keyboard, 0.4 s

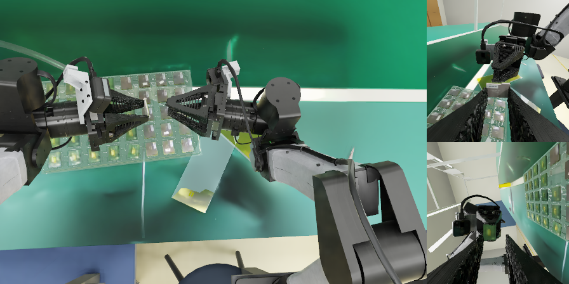R -1 565 216, -99 5 12, 3 99 -17, 32. L -59 556 202, 96 16 22, 25 -18 -95, 29. Camera 712, 12 96 26, 99 -12 0

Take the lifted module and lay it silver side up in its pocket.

R> d18 f6 w6 i4 l9 x1 L> a10 f6 w11 k1 e2 j14 x6
